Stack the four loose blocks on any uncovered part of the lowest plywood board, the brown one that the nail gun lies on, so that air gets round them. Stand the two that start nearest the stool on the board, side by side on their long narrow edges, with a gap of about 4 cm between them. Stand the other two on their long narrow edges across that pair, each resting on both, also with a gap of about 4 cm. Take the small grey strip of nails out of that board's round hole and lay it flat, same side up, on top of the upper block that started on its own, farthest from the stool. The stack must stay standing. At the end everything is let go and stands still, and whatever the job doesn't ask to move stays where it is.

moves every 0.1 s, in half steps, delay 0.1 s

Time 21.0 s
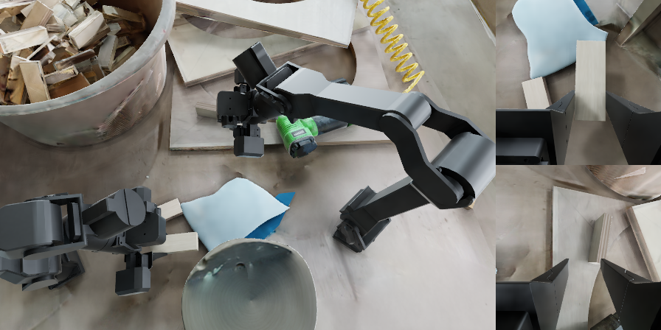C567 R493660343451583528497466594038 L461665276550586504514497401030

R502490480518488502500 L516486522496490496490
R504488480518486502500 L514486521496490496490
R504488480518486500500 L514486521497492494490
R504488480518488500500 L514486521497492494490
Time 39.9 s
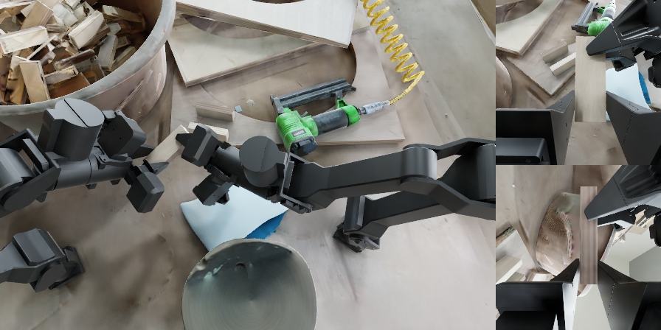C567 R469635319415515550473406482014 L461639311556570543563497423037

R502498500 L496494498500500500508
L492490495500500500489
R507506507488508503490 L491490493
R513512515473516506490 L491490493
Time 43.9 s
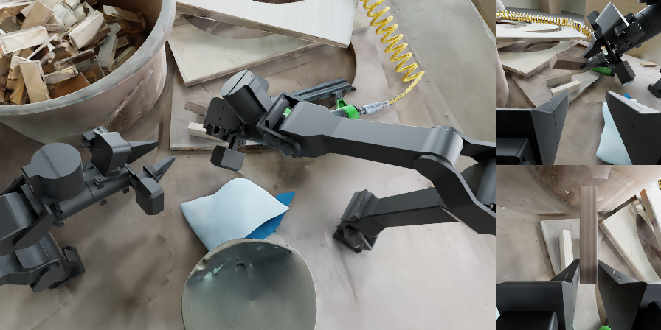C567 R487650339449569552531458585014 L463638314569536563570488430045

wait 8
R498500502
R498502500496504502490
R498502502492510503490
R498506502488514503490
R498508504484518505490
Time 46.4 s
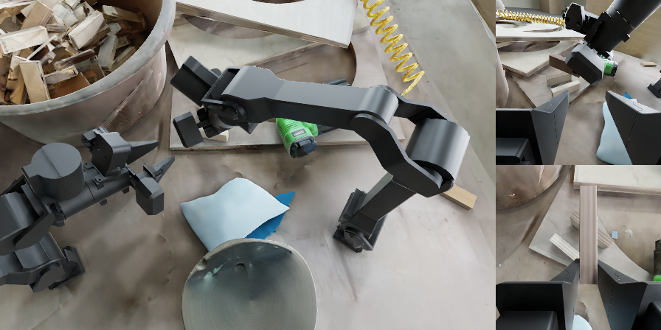C567 R485655341481589542591500541014 L463638314569536563570488430045

R500508500486546501490
R500506500490544501490
R502506500492542499490
R502506500492538499490
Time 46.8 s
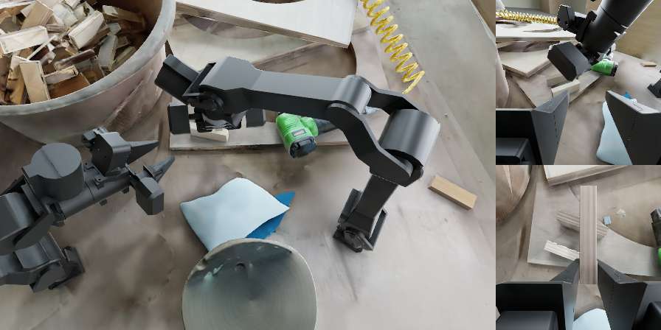C567 R485656341494592538599502511014 L463638314569536563570488430045

R502504500494536499490
R502502500496532500490
R502502500498526498490
R502502500498520498490
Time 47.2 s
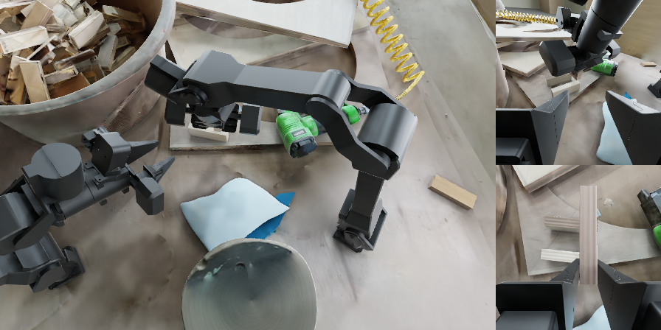C567 R485657341504594535599501486014 L463638314569536563570488430045

R500504500498514498490
R500502500500508500490
hold
hold
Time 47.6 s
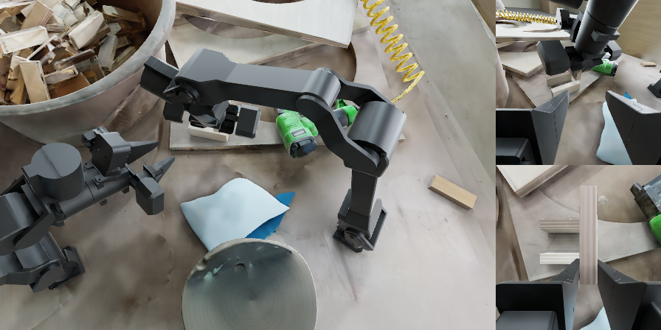C567 R485657341507594534598500478014 L463638314569536563570488430045

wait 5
R500510498
R500518498
R500522496
R498520498
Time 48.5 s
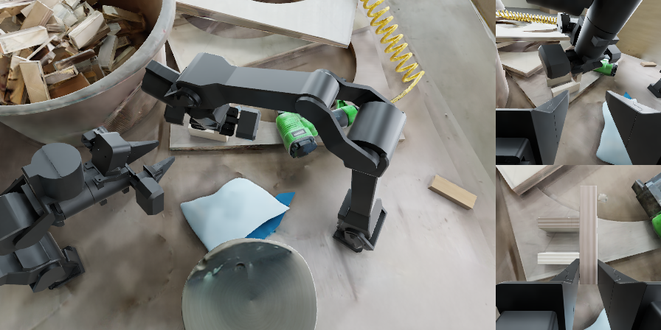C567 R486659340508594535598500478014 L463638314569536563570488430045

R498520498
R500518500
R500514500
R500512502
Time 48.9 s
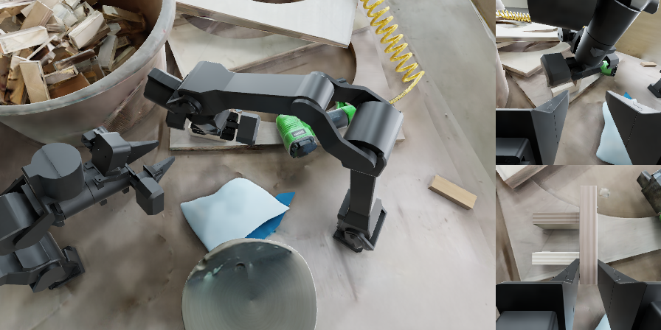C567 R486663340508594535598500478014 L463638314569536563570488430045

R500508500
R498504500
R500504498498500500526
R500504498498500500526
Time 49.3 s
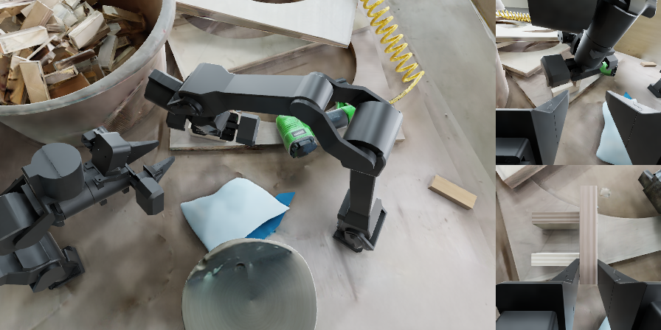C567 R486663340507593535598501478017 L463638314569536563570488430045

R500504498498500500522
hold
R499492494500500500511
R497482490500502500514
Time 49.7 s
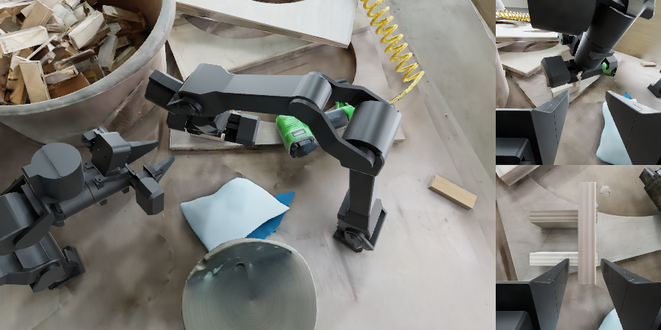C567 R486664340508594534598500478046 L463638314569536563570488430045

R497474488500500500506
R497474486
R503476488496496498500
R507476493494496495500
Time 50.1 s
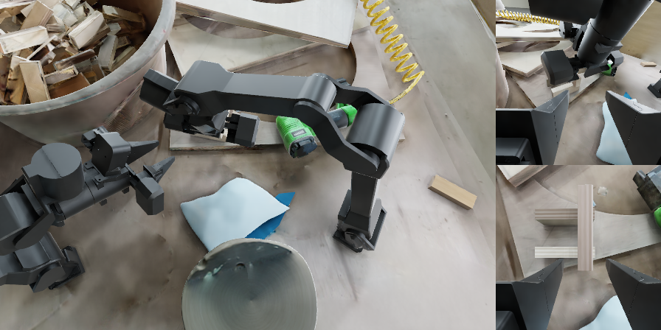C567 R485660337508594534598499478052 L463638314569536563570488430045

R509474495492494495500
R511476493492492495500
R511476495490490495500
R512476497491492493500
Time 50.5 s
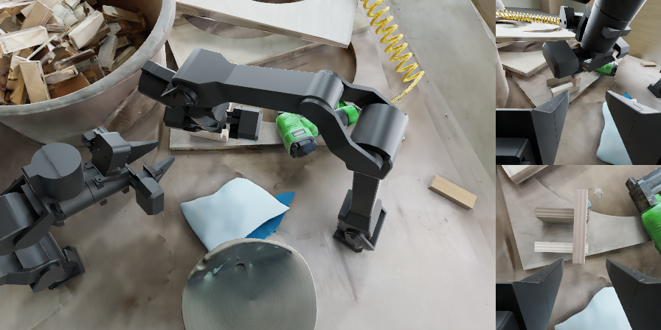C567 R487655336510595530598495482052 L463638314569536563570488430045

R512476497491492493500
R513478495491492493500
R513476495490490495500
R513478495490490495500
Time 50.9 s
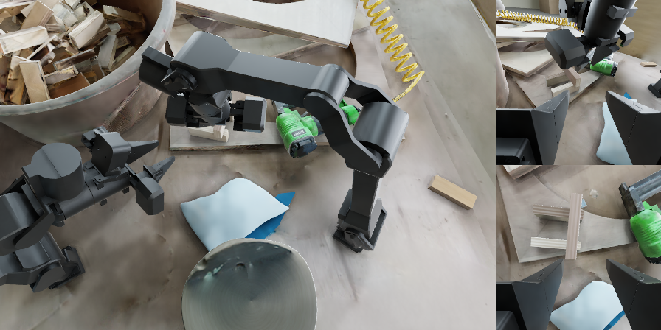C567 R490649335513596523599489490052 L463638314569536563570488430045

R512478497491490493500
R512478497491492493500
R514478497491492493500
R514476497490492495500
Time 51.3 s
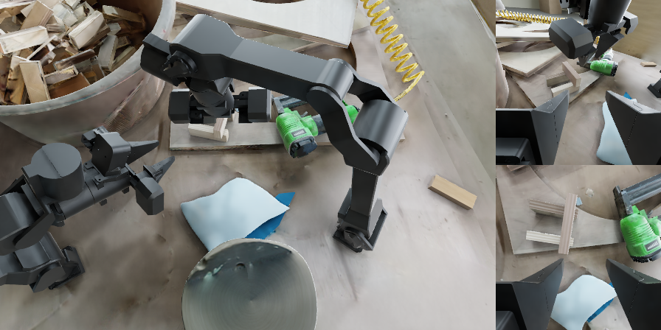C567 R492645335516597519599485495052 L463638314569536563570488430045

R512476497490490495500
R512476497491490493500
R506486497494494495500
R502496498
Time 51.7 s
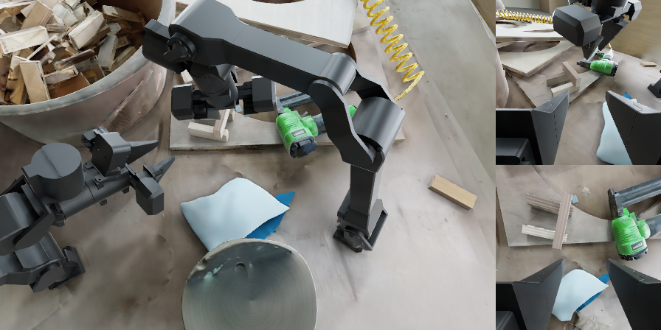C567 R495641335519597514598481503052 L463638314569536563570488430045

hold
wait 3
R500500502
R504502504
R509502509496498500500
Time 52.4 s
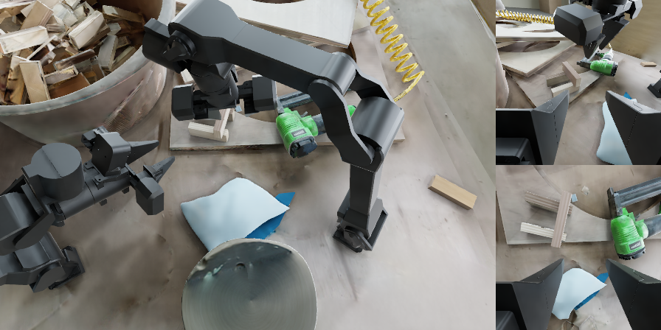C567 R495641335519597513598480503052 L463638314569536563570488430045

R517504516494496497500
R520504522494496497500
R524506524494496497500
R529508529492494499500
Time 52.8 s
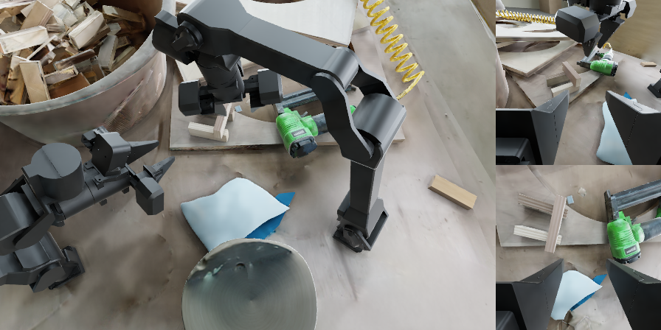C567 R498641338520598510598480505052 L463638314569536563570488430045

R535510531492492499500
R541512536490492497500
R545510536490492497500
R551512537488490499500
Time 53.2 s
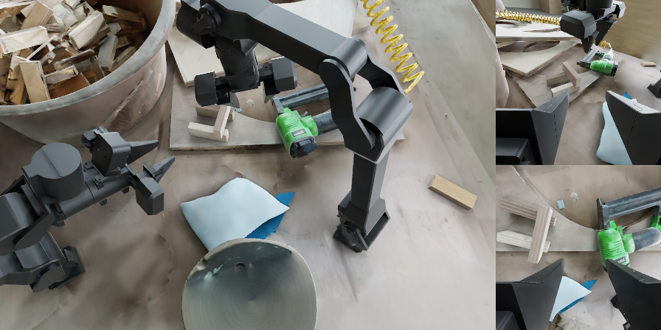C567 R506644345520598504597480512052 L463638314569536563570488430045

R557512539488490501500
R563514538488488503500
R567514538488488503500
R571514535486488503500
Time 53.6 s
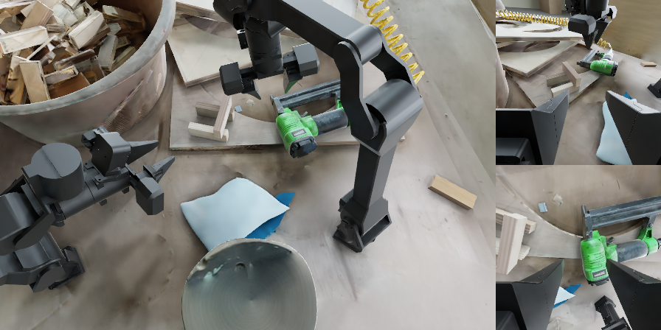C567 R517646352518598498596482520052 L463638314569536563570488430045

R575514533486488505500
R582516530485486507500
R586516526487486509500
R588516522489486511500
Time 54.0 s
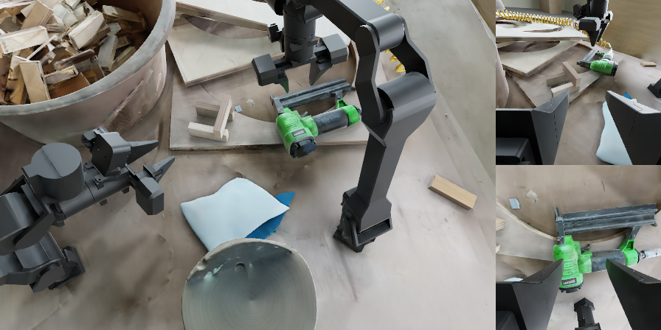C567 R532649359515598489595489529052 L463638314569536563570488430045

R591516516489486513500
R593518511489484513500
R596518505491486513500
R596518501493486515500
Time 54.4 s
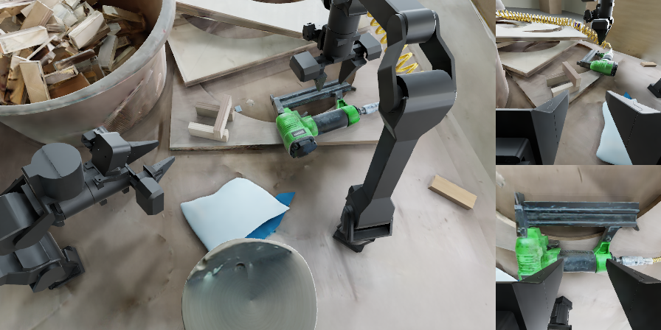C567 R553652362505598482592502540052 L463638314569536563570488430045

R597516495494484518500
R598516487496484518500
R596516483500486518500
R593516476502486518500
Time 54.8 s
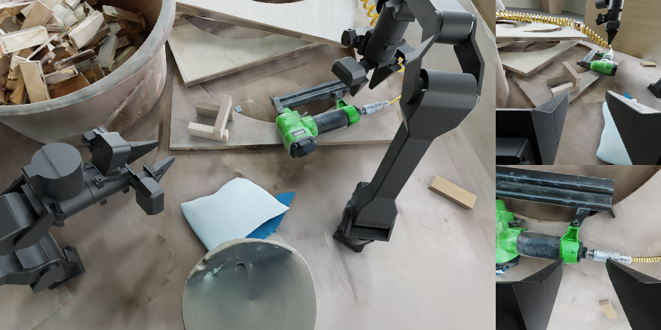C567 R573655360494598480586515548052 L463638314569536563570488430045

R591516470502486518500
R590516464504486518500
R586516460508486519500
R582514455510486517500
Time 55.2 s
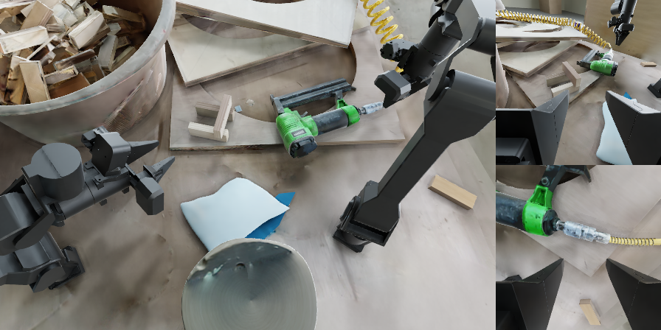C567 R591658353483597483579524556052 L463638314569536563570488430045

R577514451511486515500
R571514448513486515500
R565514446515486513500
R563514444515488511500
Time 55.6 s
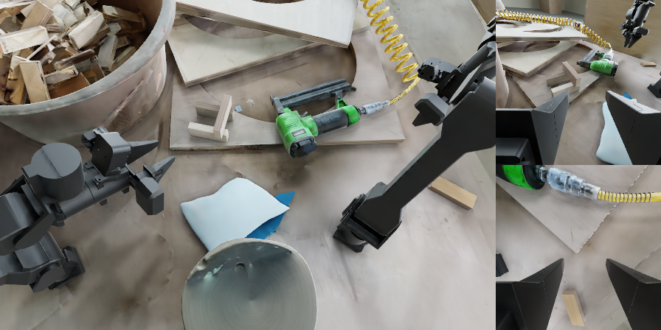C567 R604661344474596489572527565052 L463638314569536563570488430045

R558512441515488511500
R552512440517488510500
R546512440517490508500
R542512442518490506500
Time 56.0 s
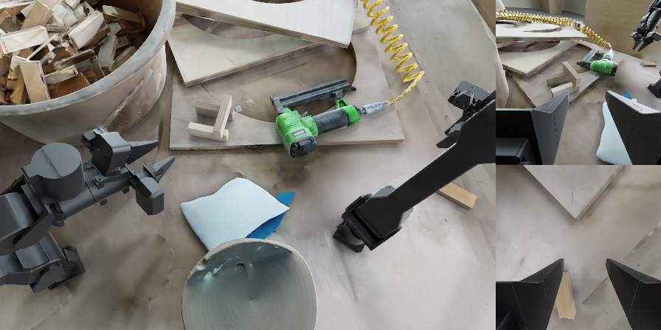C567 R615663333468595498565524573052 L463638314569536563570488430045

R538510441518490504500
R531510443518492502500
R527508444516492501500
R525508450516492501500
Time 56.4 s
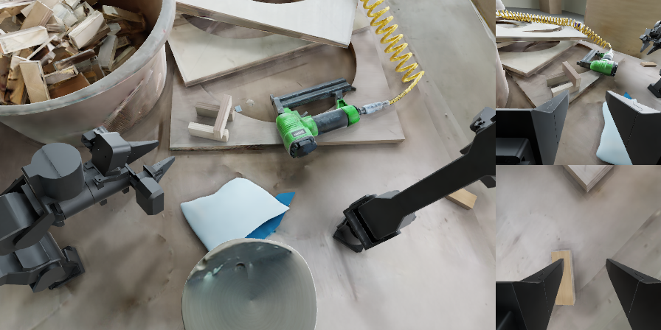C567 R622665321465593508560516579052 L463638314569536563570488430045

R521508452514494499500
R516508455514494499500
R514506461512494499500
R511504465510494497500
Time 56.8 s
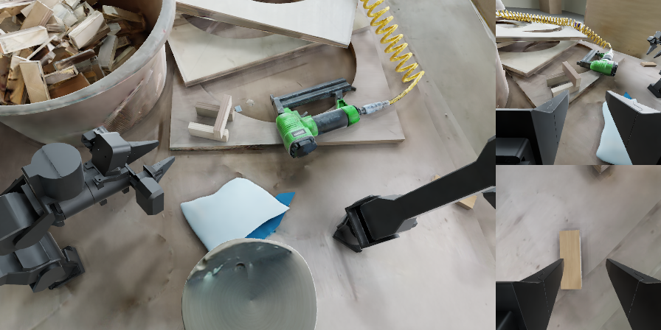C567 R627667311465592517556506583052 L463638314569536563570488430045

R509504469508496499500
R506504474508498499500
R506502480506498499500
R503502484
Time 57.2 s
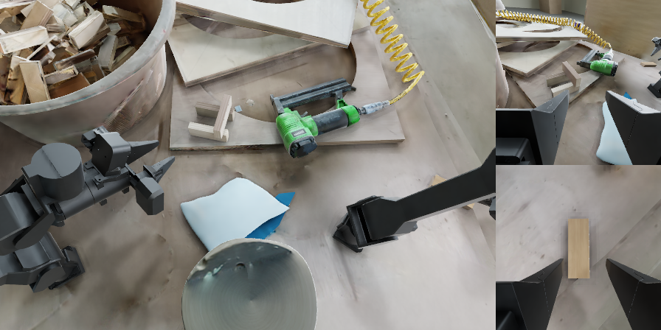C567 R628667306465591522555501584052 L463638314569536563570488430045

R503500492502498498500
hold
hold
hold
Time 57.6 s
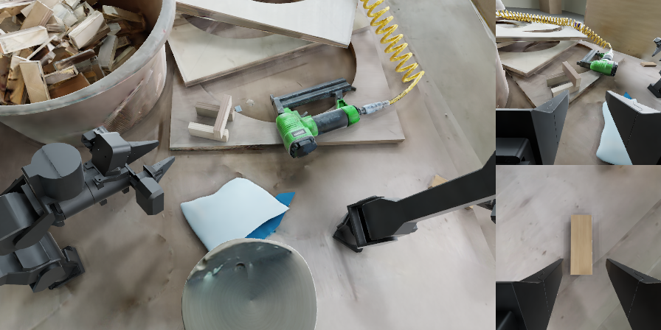C567 R629667305466591522554500584052 L463638314569536563570488430045

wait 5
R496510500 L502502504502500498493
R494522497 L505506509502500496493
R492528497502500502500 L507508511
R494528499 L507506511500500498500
